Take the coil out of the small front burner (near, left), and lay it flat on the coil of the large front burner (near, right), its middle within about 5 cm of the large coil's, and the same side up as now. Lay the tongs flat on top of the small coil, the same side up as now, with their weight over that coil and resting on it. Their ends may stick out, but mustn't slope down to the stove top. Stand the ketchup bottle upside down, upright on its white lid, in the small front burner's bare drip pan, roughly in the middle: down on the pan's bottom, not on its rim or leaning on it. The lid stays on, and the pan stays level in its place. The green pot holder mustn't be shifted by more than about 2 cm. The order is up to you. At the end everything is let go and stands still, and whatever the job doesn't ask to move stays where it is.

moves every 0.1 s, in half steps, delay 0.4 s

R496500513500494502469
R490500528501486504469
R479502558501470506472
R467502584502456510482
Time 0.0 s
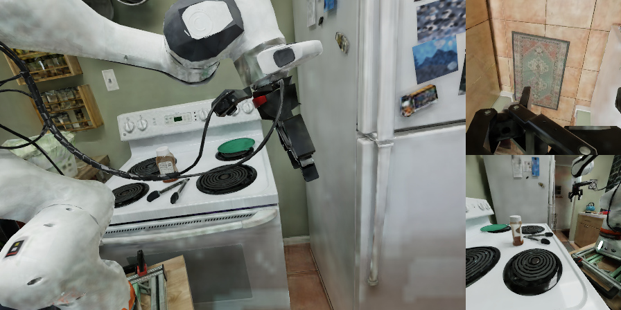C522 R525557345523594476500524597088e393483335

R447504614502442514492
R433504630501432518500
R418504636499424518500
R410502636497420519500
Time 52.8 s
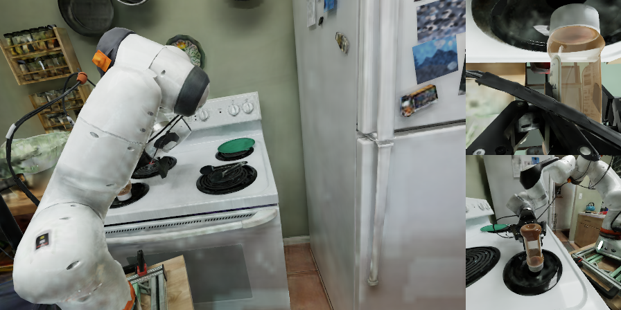C522 R370598466413547487512494401048e463505379

R498488500506500501490
R498488498
R500492498
R501494496
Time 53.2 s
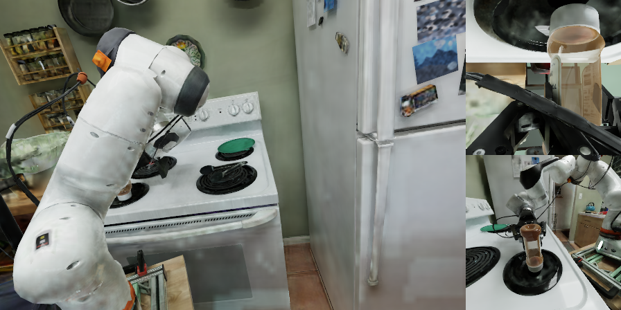C522 R370599467413547488512495401048e463505379

R503498495
R503500495
R503502495
hold
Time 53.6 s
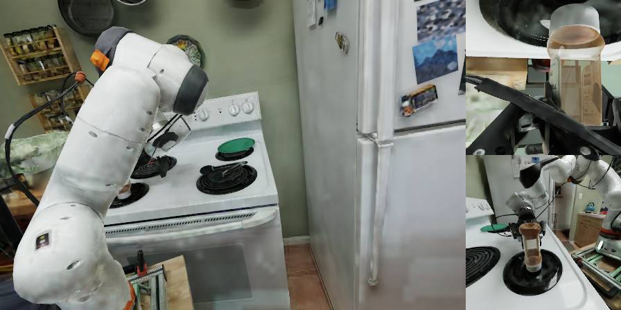C522 R370597468412547489512498401048e462504378

hold
hold
hold
R496498503
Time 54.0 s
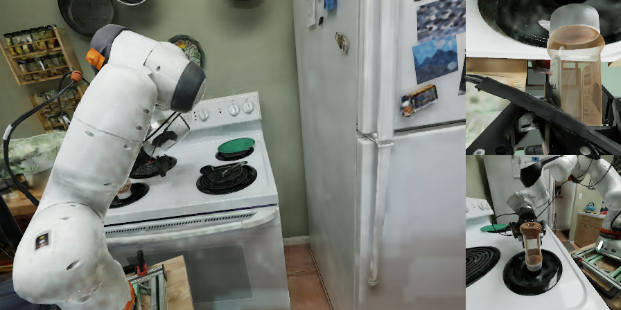C522 R370597467413548489512498401048e461503378

R496498503
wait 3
R498502502
R497506505
R495514507
R493520509
R493528509
R494534511
R496534511
R498532511
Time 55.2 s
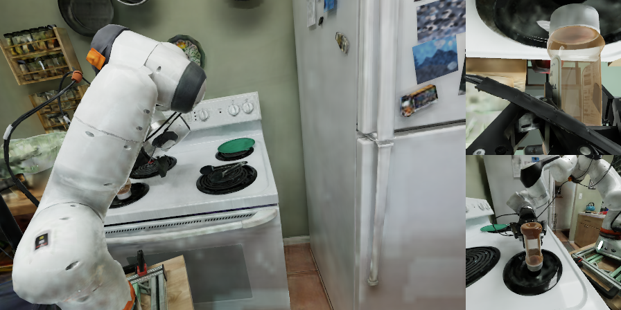C522 R370597467413547489512498401048e462504378

R502524510500498500540
R506516509502498498540
R520504513502498498540
R532494513502498498532
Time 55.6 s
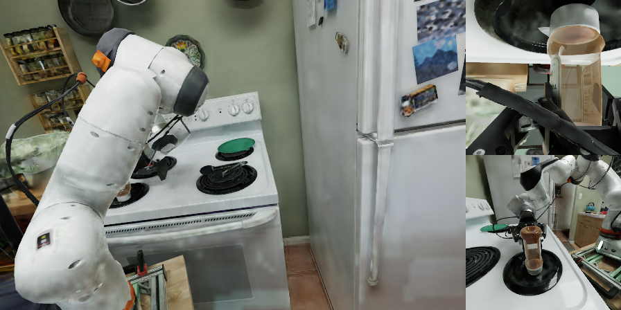C522 R369600467412547489511497401048e462505379

R557476513502496498522
R577458510500496498513
R588440506499494496500
R590430504499494494500
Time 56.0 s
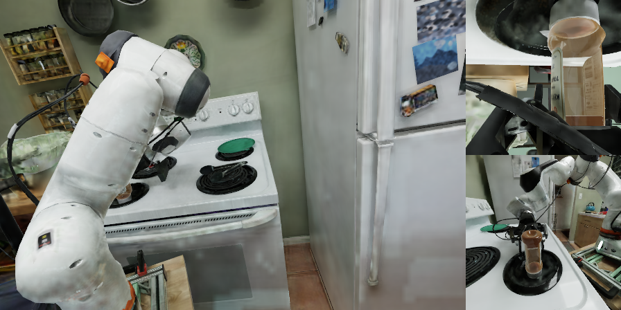C522 R369601468412546490510498401070e463506380

R575428500499494492500
R558432497498496490500
R539448492496496488500
R527462490494496489500
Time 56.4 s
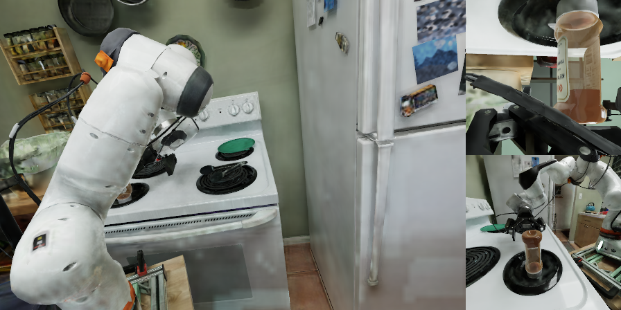C522 R378594471410544491510499400088e465505377

R519480489494496489500
R515490490494496491500
R513498492494498491500
R513500492493498493500
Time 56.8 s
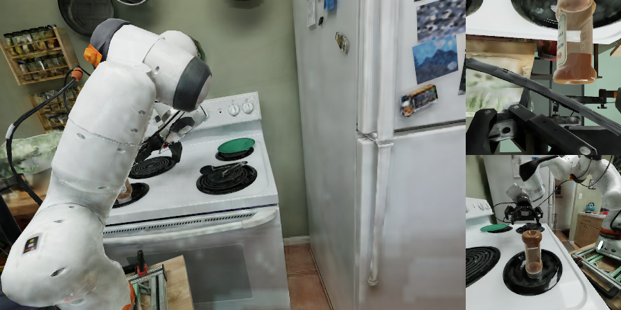C522 R385584472410543491510501401088e465502372

R515502492493498493500
R515502492495498493500
R513504494497498492500
R512504496497498494500
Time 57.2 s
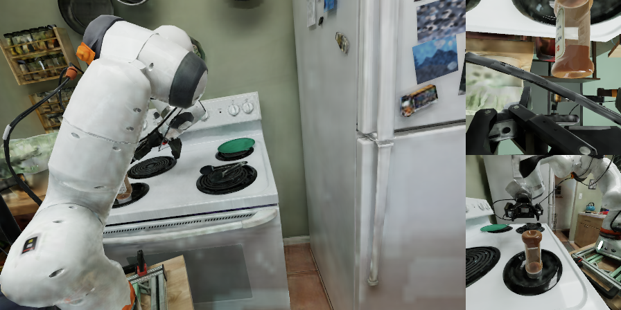C522 R386581472411545491511501401088e463500371

R506504497
R502504500
hold
hold
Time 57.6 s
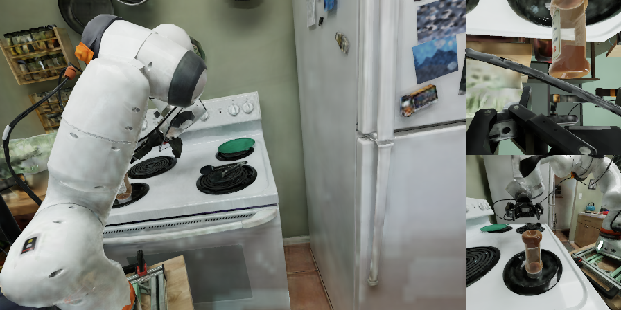C522 R387581471412546489511499401088e463500370

hold
hold
hold
hold
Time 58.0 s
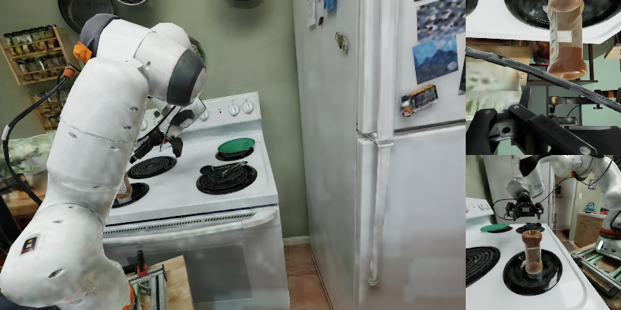C522 R388581471413547488512498401088e463499370

hold
hold
hold
hold
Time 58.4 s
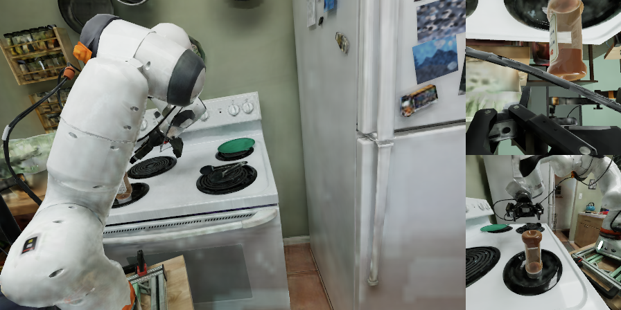C522 R388581471413547488512497401088e463499370

hold
hold
hold
hold
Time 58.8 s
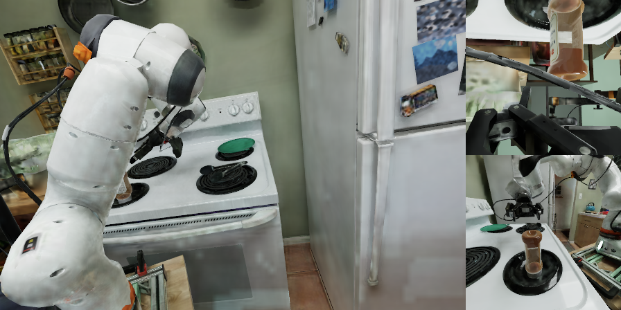C522 R388581471413547488512497401088e462499371

hold
hold
hold
hold
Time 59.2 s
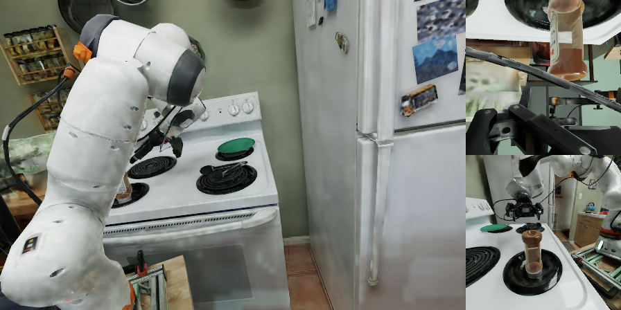C522 R388581471413547488512497401088e462499371

hold
hold
hold
hold
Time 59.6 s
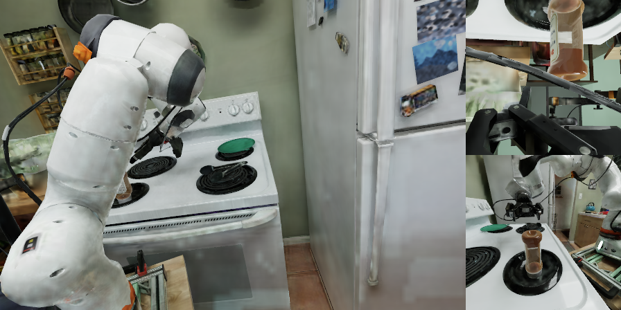C522 R388581471413547488512497401088e462499371

done
